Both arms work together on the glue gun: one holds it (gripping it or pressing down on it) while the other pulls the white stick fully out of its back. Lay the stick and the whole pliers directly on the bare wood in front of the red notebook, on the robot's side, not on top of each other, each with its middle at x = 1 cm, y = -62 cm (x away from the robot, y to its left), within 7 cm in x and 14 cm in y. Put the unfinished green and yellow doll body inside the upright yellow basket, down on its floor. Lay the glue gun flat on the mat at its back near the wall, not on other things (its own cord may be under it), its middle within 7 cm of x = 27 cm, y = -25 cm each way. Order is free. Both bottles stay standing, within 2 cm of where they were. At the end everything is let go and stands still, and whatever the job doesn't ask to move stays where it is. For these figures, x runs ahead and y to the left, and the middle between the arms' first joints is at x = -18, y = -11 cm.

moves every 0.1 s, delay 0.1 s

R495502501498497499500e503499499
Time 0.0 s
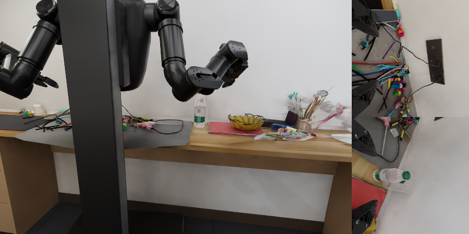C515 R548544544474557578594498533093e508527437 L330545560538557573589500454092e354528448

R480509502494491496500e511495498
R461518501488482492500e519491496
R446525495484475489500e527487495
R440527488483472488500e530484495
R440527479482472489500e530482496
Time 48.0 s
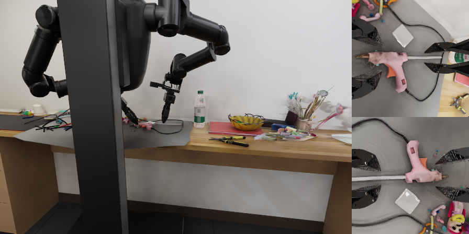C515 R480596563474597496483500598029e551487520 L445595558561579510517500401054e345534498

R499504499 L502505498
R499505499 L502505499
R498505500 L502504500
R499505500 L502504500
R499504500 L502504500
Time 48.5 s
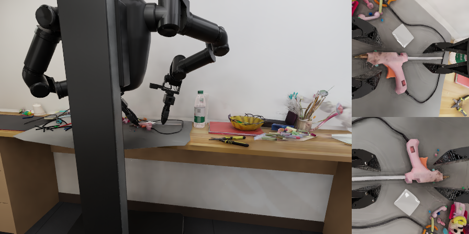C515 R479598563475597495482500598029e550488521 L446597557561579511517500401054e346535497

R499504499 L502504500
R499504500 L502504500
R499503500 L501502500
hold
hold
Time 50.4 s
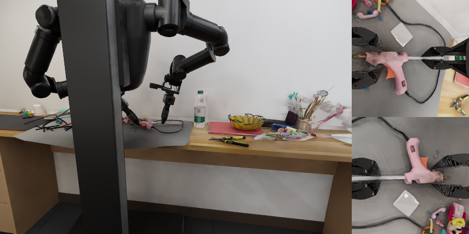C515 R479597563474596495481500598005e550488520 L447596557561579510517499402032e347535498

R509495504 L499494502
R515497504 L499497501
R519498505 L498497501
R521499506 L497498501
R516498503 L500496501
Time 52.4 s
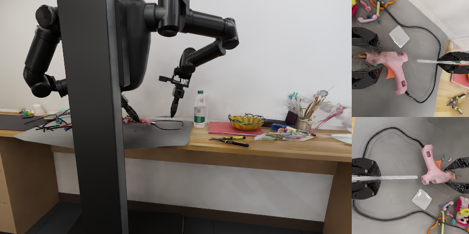C515 R492588562474597496488500599005e558481511 L447592557561579511518500402032e347534499

R501495500501502500495
R501495500
R500495500500502500495
R501496500
R501496500
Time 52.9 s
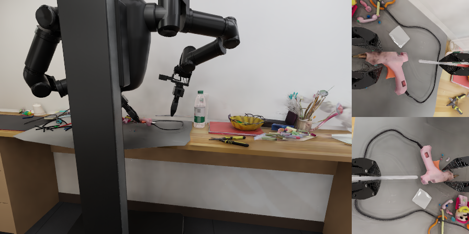C515 R493586561474597497490500600005e559480509 L447592557561579511518500402032e347534499

R501495499501502500495
R501495499
R500495500500502500496
R501496501
R501498501
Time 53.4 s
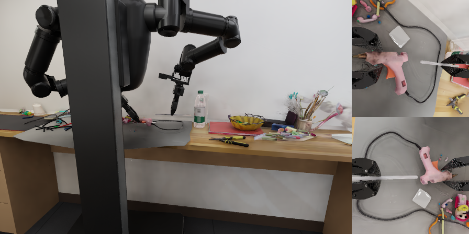C515 R493584561474597498493500600005e560479508 L447592557561579511518500402032e347534499

hold
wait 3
R503500496500502500495 L503500503500501500490
R506500491500503500495 L505500507500502500490
R507501487500504499495 L507500508500503500490
R507502485500504499495 L508500507500503500490
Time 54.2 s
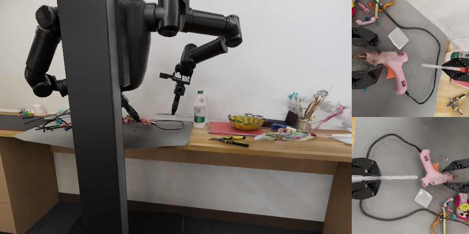C515 R495583559475597500496499600006e561479506 L447591559561579510516500401032e347534501

R506501485499503500495 L508500507500503500490
R508502485499504499495 L508500507500503500490
R507502486500504499495 L507500506500503500490
R507503485 L507500506499503500490
R510503487499502500495 L508500506499503500490
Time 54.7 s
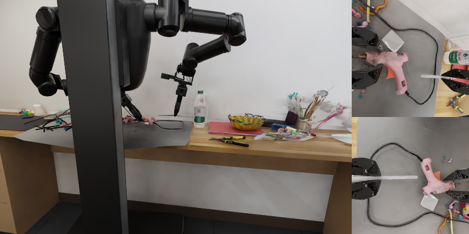C515 R498584553476597502503499600006e563477500 L450591563561579507511500401032e350534507

R511503488499503499495 L508500507500503499490
R511503488500503499495 L508500507500504499490
R511503488499503500495 L507501507500503500490
R511503488499503500495 L508500507500503500490
R510503489 L508500506500503500490
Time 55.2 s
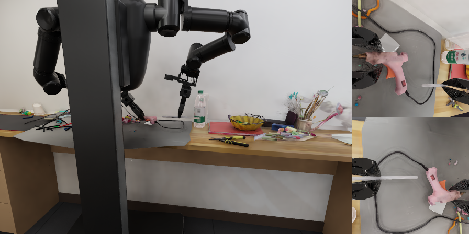C515 R504585548477597502508499600006e565476493 L453591567561579504506500400032e352533512

R510504489499502499495 L507500507500503500490
R512504490500503499495 L507500506500503500490
R513503491 L507500507500503500490
R513504490499502500495 L508500507499503500490
R513504490499503499495 L508500507499503500490
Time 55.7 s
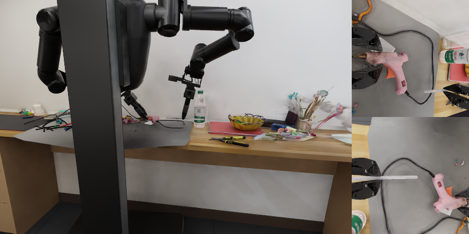C515 R509586544477597504512499599006e566474486 L456591571561579501501500400032e355532517

R513504490499503499495 L507500507500503500490
R512503491 L507501506500503500490
R512504493500501500495 L507501506500503500490
R514505493499502500495 L507500506500503500490
R515505493 L507500507500503500490
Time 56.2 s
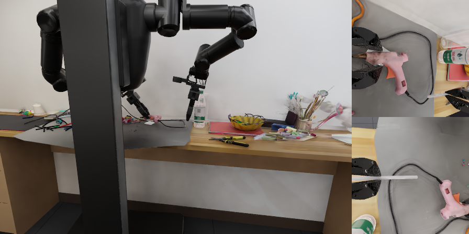C515 R515587540478597504515499599006e567472481 L459591575561579498496500400032e358531522

R515505493500501499495 L508500507500503500490
R515505493 L508500507499503500490
R514505493499502500495 L508500506499503500490
R515505493 L507500507500503500490
R514505493 L507501506500503500490
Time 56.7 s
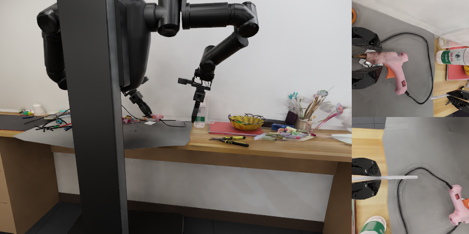C515 R522589538478597505517499598006e567471476 L462590579561579495492500400032e362529526

R515506495 L507501507500503500490
R515506496 L507501506
R516506495 L507500507500503500490
R515505495 L507500506499503500490
R516506495 L507500507499502500490
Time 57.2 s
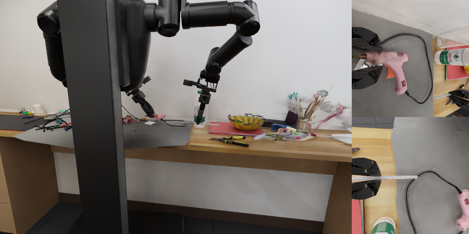C515 R529591537478597505518499598006e567470474 L465590583561579492487500401032e366527530

R515506495 L507501506500503500490
R515506495 L507502506500503500490
R514507496 L506503506500503500490
R514508496 L506503506500503500490e506491512
R515508495 L506503506499503500490e507490512
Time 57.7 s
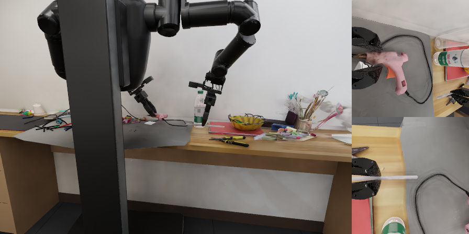C515 R536593536478597505518499598006e567470473 L469591586561579489482500402032e370525534

R514507496 L505503508500503500490
R513507496 L505503506500503500490
R512507496 L505503504500503500490
R509505497 L504502503
R506507498 L503504502
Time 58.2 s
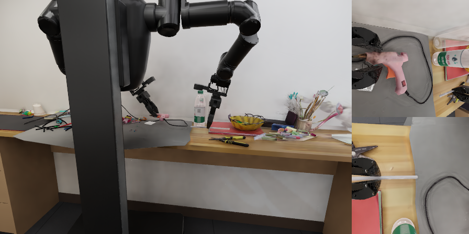C515 R542596535478598504518500598006e567470473 L471592590560579487478501403032e374521538

R504508498 L502505501e503494506
R504509497 L502506500e502494506
R504508498 L500506501500502501490
R503508498 L500506500
R502507498 L501504500
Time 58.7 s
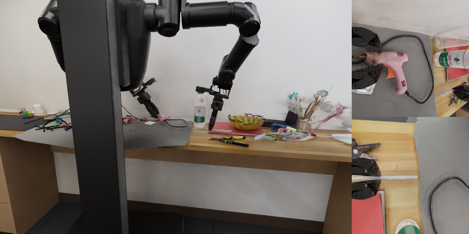C515 R545599535479598505518499598006e567471474 L471594590560579486477500403032e375520540

R502506497 L502504500
R502506497 L501504500
R502506498 L501503500
R501505498 L502503500
R501505498 L502503500e501495505
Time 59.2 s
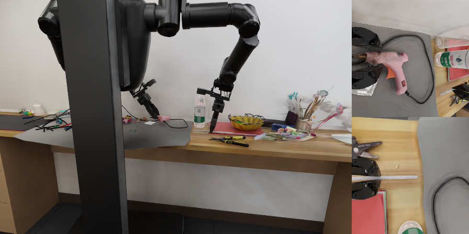C515 R546601534479598504518499598006e567472476 L472596591560579485476500403032e376520540

R501505498 L502502500e500494505
R501505498 L499503501
R501505498 L499504501
R501505497 L500504500
R501505497 L501503499
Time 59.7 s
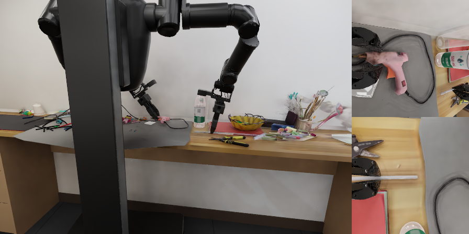C515 R547603534479598505518499598006e567472477 L472597591560579486476500403032e376518541

R501505498 L501503499
R501504498 L501503500
R501504498 L502503499e502495504
R500503498 L502502499e501495504
R499502498
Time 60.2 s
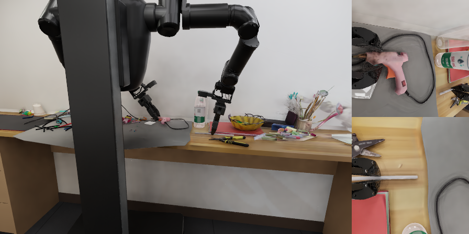C515 R548605534479598504518499598006e567473478 L473598591560579485476500403032e377518542

R499501498 L498501501
R499501498
R499502498
hold
hold
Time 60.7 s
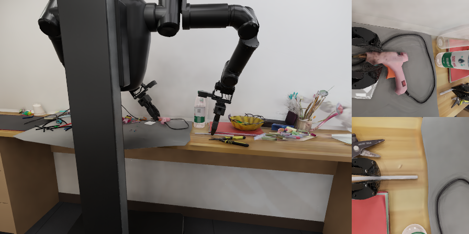C515 R548605534479598504518500598006e567473478 L473598591560579485476500403032e377517542

hold
hold
R500500500500500500525 L500500500500501500518
R500500500500500500525 L500500500500501500518
R500500500500500500520 L500500500500500500516
R500500500500500500508 L501501499500500500507
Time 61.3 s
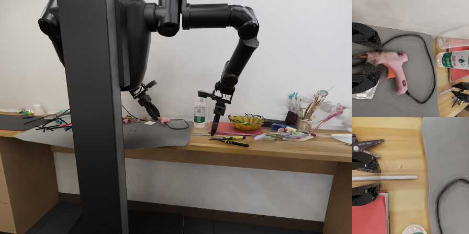C515 R548605534478598504518500598025e567473478 L472598592560579485476500403045e377517543

hold
hold
hold
hold
R500494500 L498494500
R500488500 L497488500
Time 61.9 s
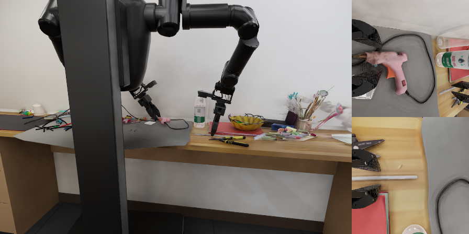C515 R548605533478598504518500598029e567473477 L472598591560579485476500403049e377517543

R502484502 L497485500
R502483504 L497483502
R502483503 L497483502
R501484503 L497483503
R502484503 L497483503
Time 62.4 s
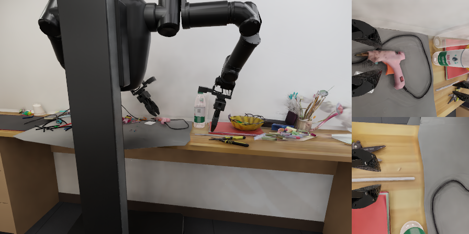C515 R547598533478597503518501598029e567470473 L471591591559579485475500403049e373516543

R502483503 L497483503
R502489503 L498489502
R501490502 L498489500
R501487499 L496487498e490493504
R502484499 L496484497e488492504
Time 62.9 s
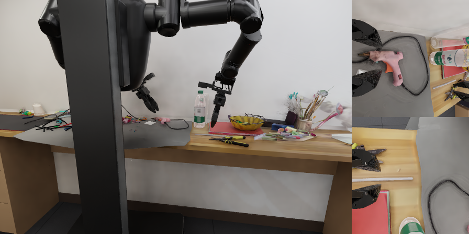C515 R547592533478597503518501598029e567468469 L470585590560579485476500403049e369514544

R502484499 L494486497
R502484499 L495486496
R502484499 L495486497
R502484499 L495485497
R502485499 L495484497
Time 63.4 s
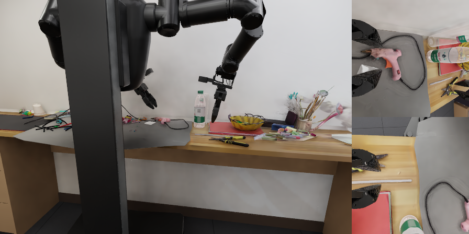C515 R547585531478597503518501598029e566465463 L467579588559579485475500403049e364512545

R502490500 L497489499
R502496501 L499495501
R502498501 L499498501
R502498501 L500498501
R502499501
R502499502
R502499501
hold
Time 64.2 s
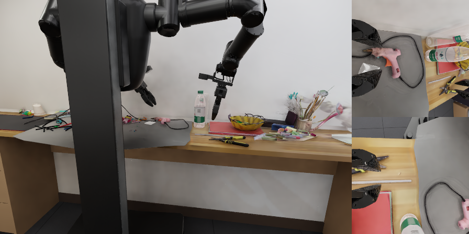C515 R547582530478598504518500598029e565464461 L466576588560579485476500403049e362511545

hold
hold
hold
hold
hold
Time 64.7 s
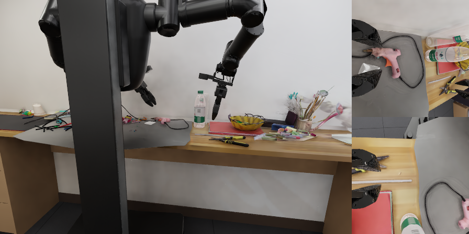C515 R547582531478598504518500598029e565464461 L466575588560579485476500403049e362511545

hold
hold
hold
hold
hold
